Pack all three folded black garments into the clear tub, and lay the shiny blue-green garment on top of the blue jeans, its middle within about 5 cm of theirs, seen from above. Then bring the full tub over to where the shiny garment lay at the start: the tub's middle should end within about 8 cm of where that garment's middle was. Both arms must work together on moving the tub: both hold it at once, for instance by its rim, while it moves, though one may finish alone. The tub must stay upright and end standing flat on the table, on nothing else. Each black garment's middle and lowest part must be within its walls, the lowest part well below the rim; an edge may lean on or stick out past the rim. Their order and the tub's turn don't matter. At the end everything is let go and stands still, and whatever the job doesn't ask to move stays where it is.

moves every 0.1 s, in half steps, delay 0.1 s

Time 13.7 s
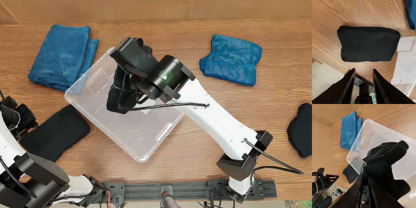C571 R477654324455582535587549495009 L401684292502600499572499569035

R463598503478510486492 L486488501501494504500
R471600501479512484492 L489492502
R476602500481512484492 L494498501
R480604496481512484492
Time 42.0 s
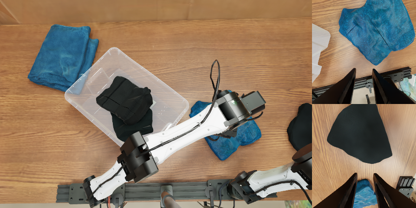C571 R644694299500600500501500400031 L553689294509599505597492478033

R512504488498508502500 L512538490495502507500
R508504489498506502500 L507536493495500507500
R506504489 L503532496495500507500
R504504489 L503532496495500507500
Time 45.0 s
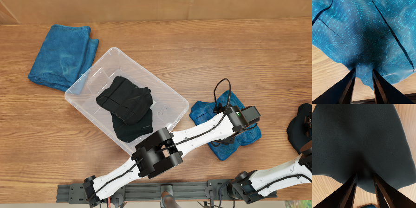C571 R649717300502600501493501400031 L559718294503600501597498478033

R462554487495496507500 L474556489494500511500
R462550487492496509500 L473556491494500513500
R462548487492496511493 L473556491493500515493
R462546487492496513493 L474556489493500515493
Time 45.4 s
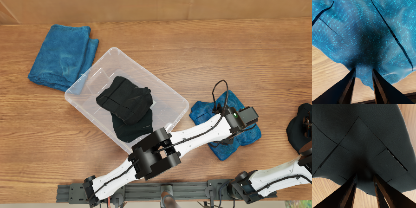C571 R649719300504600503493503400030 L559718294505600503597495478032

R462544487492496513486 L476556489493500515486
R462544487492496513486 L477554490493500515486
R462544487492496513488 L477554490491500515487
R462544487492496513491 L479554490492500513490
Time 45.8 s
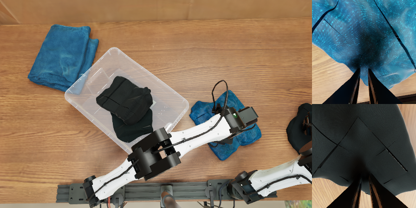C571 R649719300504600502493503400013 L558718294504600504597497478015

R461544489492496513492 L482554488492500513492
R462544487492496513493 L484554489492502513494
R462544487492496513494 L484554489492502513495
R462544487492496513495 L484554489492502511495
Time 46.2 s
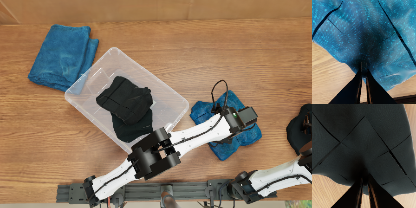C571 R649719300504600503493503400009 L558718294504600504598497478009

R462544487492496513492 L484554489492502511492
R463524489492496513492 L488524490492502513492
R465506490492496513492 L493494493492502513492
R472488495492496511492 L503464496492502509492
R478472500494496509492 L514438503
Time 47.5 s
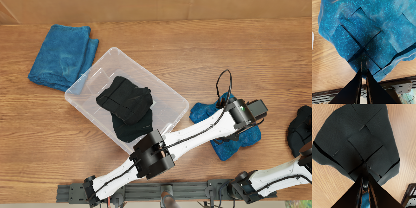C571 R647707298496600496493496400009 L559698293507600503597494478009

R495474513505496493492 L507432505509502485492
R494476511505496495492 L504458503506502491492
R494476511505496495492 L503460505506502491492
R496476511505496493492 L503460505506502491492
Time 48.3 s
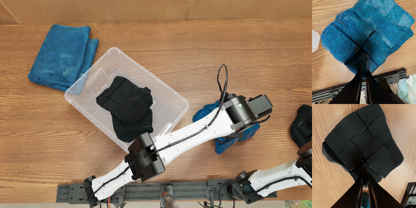C571 R646704300499600499494499400009 L560691294513599506597489478009

hold
L498508502
L498510502
L498510500
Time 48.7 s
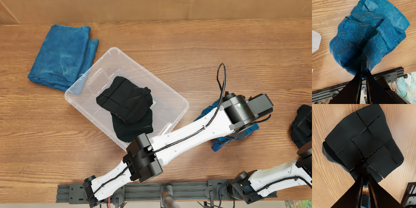C571 R646704300499600498495498400009 L560689294514599506597487478009

L498510500
L498510500
L498510500
L498510500
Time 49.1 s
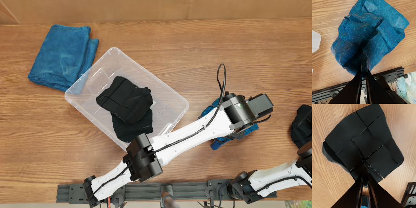C571 R646704300499600499495498400009 L560689294514599506597487478009

L498510498
L498508500
L500504500
hold
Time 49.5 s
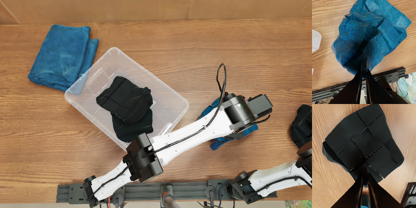C571 R646704300499600499495499400009 L559690294513599506597489478009

hold
hold
L502470500506500491492
L504440501509502483492
L500412500513502476492
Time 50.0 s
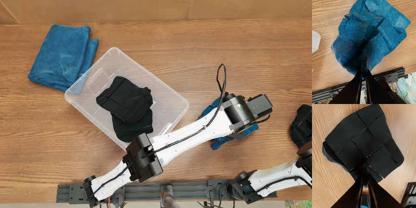C571 R646704300499600499495499400009 L560689294515599507596487477009

L498412502513500476492
L496406501513500476492
L498408502513500476492
L500404502513500472492
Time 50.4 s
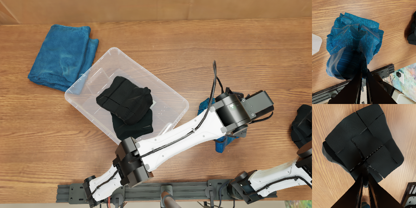C571 R646704300499600499495499400009 L560677294527596512594477476009

L500418502512500478492
R475474503505494495492 L496394499515500472492
R448446507508486489492 L498372502519500463492
R424428506510480488492 L481348517524496456492
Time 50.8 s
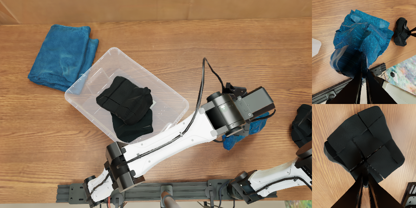C571 R645701301502600501496501400009 L561666294538591518591467474009

R412432502508478489492 L456338528527492452492
R419452497505478493492 L439380535521488465492
R425466496503480496492 L435428545514484478492
R442480495500484498492 L448472539508488491492
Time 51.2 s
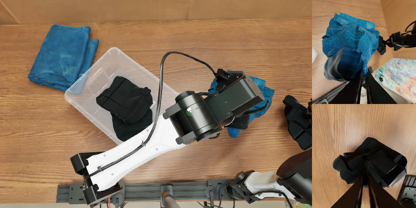C571 R632685304511599511510510401009 L556642298558575530581448472009

R444478496502482498492 L454494540505488497492
R442476495502480498492 L450494542505486497492
R446478496500482498492 L450486538505486495492
R445476500503480496492 L446476537508486491492
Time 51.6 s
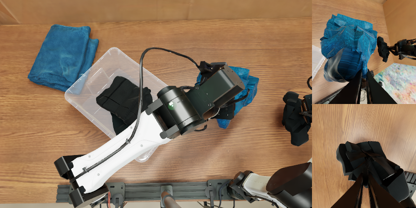C571 R623676305514598517521514403009 L548643304557575535582448478009

R445470502505480497492 L444476538510486492492
R451470503505480497492 L446480537507486493492
R452462507507478495492 L446484537507486495492
R451454513509476494492 L444486540507484495492
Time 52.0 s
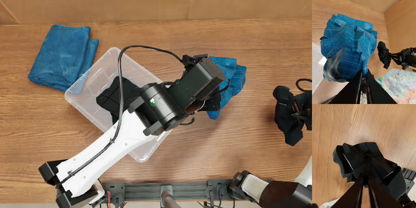C571 R612668305514596523534517408009 L539642310556572542582446484009

R457458512507480493492 L448488537507486495492
R455460512509478494492 L442486540507484493492
R451464513507476495492 L435484545509480494492
R444470514507472497492 L425484551509478494492
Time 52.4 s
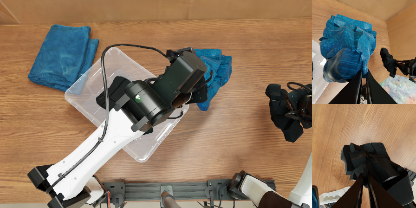C571 R603660306514594531547521414009 L530642317553570549583444490009

R444474516507472497492 L423484553509476496492
R453482514505476497492 L432486546509480496492
R451488513502476498492 L432488546509480496492
R447490513502472498492 L430488550509478496492
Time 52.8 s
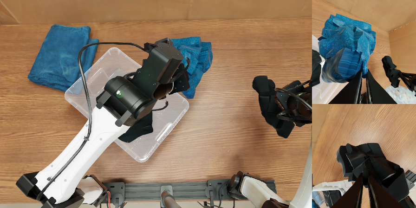C571 R593655308510592537561524424009 L519642325548567557582442499009

R451492513500474498492 L433488544509480498492
R447496513500474498492 L433488544509480498492
R443498514500472498492 L430486548511480498492
R448502515500474500492 L433486544511480498492
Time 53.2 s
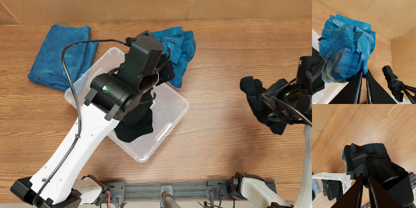C571 R584653309505592540571525434009 L510642332542565563581441506009

R448504515500474500492 L431488544511480498492
R442506516500472498492 L428488546511478498492
R446506516500474498492 L433486544509480498492
R446506518500474498492 L431486544509480498492
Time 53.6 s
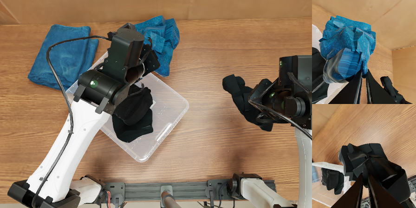C571 R574653310499591541581525447009 L499642339535562570579440514009

R443506520500474498492 L428488548511480498492
R445506522500476498492 L435492545508482499492
R445508524500476498492 L433496544506482501492
R440512526498474498492 L432496548508482499492
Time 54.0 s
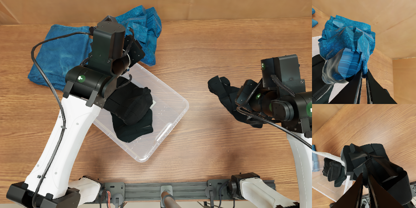C571 R563652310491590542589526463009 L486640347527559577576438521009

R445514524496476497492 L438498551508482499492
R442514526498478498492 L437508553504482501492
R438512527498478498492 L435516557502482502492
R441512524498480498492 L435512555502484502492
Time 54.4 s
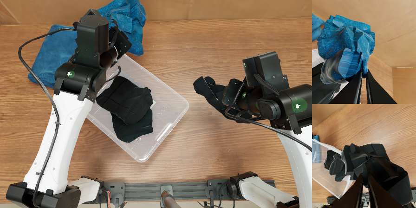C571 R552652312485590541594526476009 L476639354519555581572436526009

R440512526498480498492 L433504555506484501492
R436514525498480498492 L432494559510484502492
R440514526498482498492 L437490553510484502492
R438514525498482498492 L435492555508486501492
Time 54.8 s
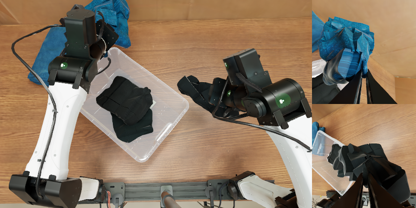C571 R544652313481590540596527487009 L466641361511554584570436532009

R436514525500482498492 L430484560510484502492
R430514526500480498492 L423474565514482503492
R447516523499484496492 L442472552512488502492
R445516522499486496492 L440472550512488502492
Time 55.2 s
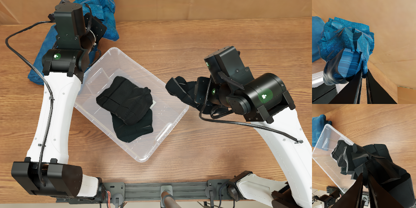C571 R533652314476589538596527498009 L455644368504553585567436537009

R439516523498484498492 L433472555514488503492
R438516525500486498492 L433472557514486503492
R436518525498486498492 L430478558512486502492
R431518524499486496492 L430476560511488504492
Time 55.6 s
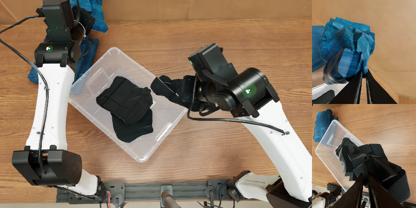C571 R523652316472589537596527507009 L445643376497550587564435540009

R435518522498486498492 L431474556513488505492
R435520522499486496492 L427474556513488505492
R432520524501486496492 L424474557513488505492
R433518522500488498492 L429476554513488505492
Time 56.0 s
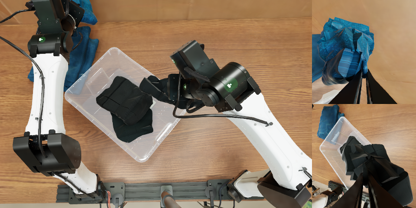C571 R513651317469588535595527516009 L434643384490547588562434542009

R433522522499488496492 L427482554511488504492
R431522524499490496492 L427484556509488504492
R435524522499490496492 L429484552509490504492
R437530521497490493492 L425498551508490503492
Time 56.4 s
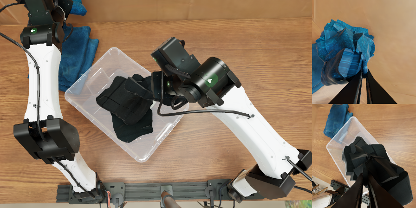C571 R503651319465587534593528522009 L425643390485544588560433544009

R435532521497490493492 L425518555504490503492
R437532521497490493492 L432524550501492504492
R439546519496490491492 L438536539498492502492
R439554519494492489492 L444544530494492501492
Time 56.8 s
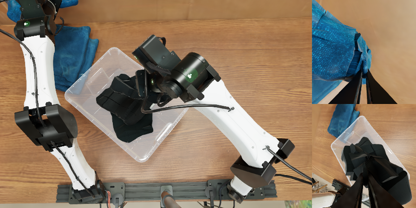C571 R494651320464587532592528528009 L415647398480544587558433547009

R446556516494492489492 L453540526494494501492
R459570515490494486492 L458550521492494501492
R472580511489496482492 L458560517490494500492
R478578510489496482492 L461558513490496500492
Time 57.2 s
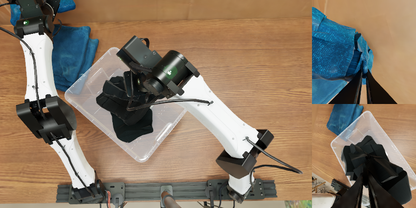C571 R486657321465590528592526531009 L409657401478550584555435553009

R487586506487498481492 L465564502484496497492
R496592501488498479492 L471570493478496496492
R502590498488498479492 L475556491482496497492
R510600492486498477492 L486546479480498496492
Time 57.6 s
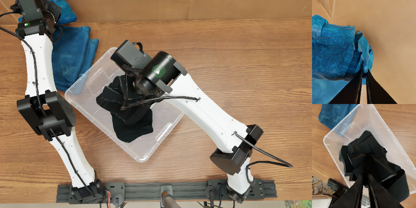C571 R485664320470593523592522531009 L406670399479561576552441562009

R514604488484498477492 L497544463475498493492
R522606480484498477492 L503544450469500492492
R523598476484498477492 L506542444469500492492
R522584469486496479492 L509540441469500492492
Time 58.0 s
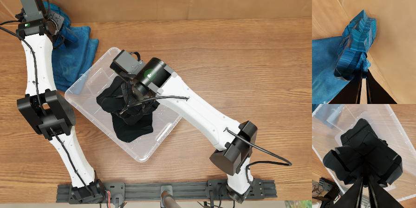C571 R487677317479596516594515531009 L408679391482574564549450571009

R518570469489496482492 L510542437467498490492
R518572467489496482492 L513552431463498489492
R519572463489494482492 L514558435463498489492
R520560471491496484492 L508544457473498491492
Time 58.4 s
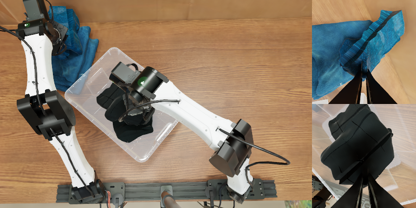C571 R488686312486599509594510534009 L411687381486587548548463580009

R520560469491496484492 L508554457471498491492
R521564465491494482492 L511570453465498490492
R518560467491496482492 L507566465471498491492
R519566463489494482492 L508578467469498490492
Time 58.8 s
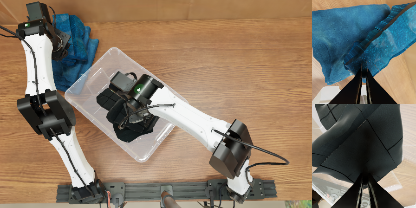C571 R490692307492600505593506536009 L413692372490594534546474585009

R521572463490494480492 L509584461463500489492
R522570468490494480492 L508574467467500490492
R519554477493496484492 L505562483479500492492
R516544491494500487492 L504552489485500493492
